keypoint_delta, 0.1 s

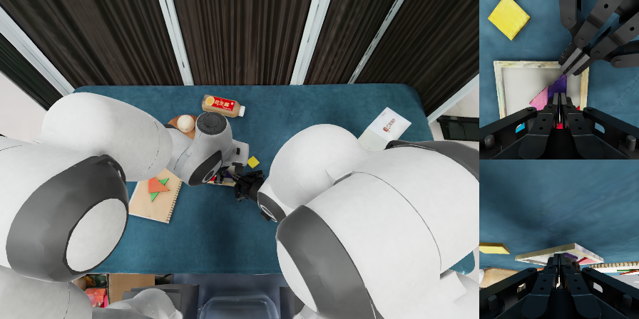R -13 839 303, -60 57 56, -68 0 -73, 1. L -66 839 325, 0 100 1, -11 1 -99, 1. Camera 867, -1 91 41, 100 1 0

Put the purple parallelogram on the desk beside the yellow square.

R506521492502511492508511498 L497502521500500500500500491
